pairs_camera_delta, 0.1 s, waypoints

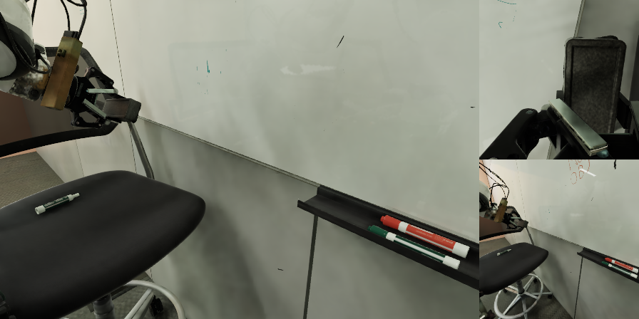R -296 -122 727, 62 21 75, -21 97 -10, 50. Camera 305, 0 -93 -38

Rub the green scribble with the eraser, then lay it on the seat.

position x=+36 y=-28 z=+12 rotation rx=+8.3 ry=+3.3 rz=-4.1 grip=-40
